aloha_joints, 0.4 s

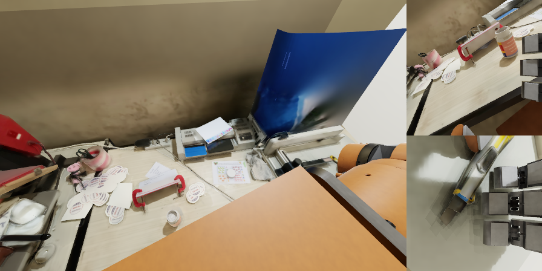R joints 45 -56 -44 -47 22 -49 32, 101 -930 66, 4 7 -100, 8 99 7, 22, tips -140 -52 130, -136 -96 124, -97 -109 118, -74 -133 106. L joints -90 -58 42 119 -121 61 21, 33 228 111, 86 47 -21, 49 -87 4, 93, tips -132 48 138, -186 153 123, -160 182 121, -132 205 110. Torso joints 599. Base. Head -25 48. Camera 83 -25 783, 59 -27 -76, -42 -91 0
[-1.579, -1.004, 0.737, 2.078, -2.109, 1.069, 0.372, 0.77, -0.132, 0.048, 0.138, -0.186, 0.153, 0.123, -0.160, 0.182, 0.121, -0.132, 0.205, 0.110, 0.780, -0.982, -0.773, -0.826, 0.388, -0.863, 0.563, 0.19, -0.140, -0.052, 0.130, -0.136, -0.096, 0.124, -0.097, -0.109, 0.118, -0.074, -0.133, 0.106, 0.599, 0.000, 0.000, 0.000, -0.437, 0.839]

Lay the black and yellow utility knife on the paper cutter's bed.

[-1.579, -1.004, 0.737, 2.078, -2.109, 1.069, 0.372, 0.76, -0.132, 0.049, 0.137, -0.186, 0.153, 0.123, -0.161, 0.182, 0.121, -0.131, 0.205, 0.110, 0.780, -0.983, -0.772, -0.826, 0.388, -0.869, 0.557, 0.51, -0.137, -0.051, 0.132, -0.149, -0.107, 0.129, -0.118, -0.128, 0.126, -0.100, -0.159, 0.118, 0.599, 0.000, 0.000, 0.000, -0.437, 0.839]
